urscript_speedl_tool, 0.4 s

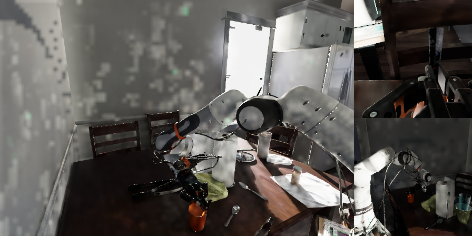R 111 478 559, 45 33 -83, -88 5 -47, 13. Camera 604, 0 23 97, 100 -1 0

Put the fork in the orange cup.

speedl(in_tool([-0.003, -0.001, 0.002, 0.00, -0.01, 0.01]), a=5)
rq_move(254)
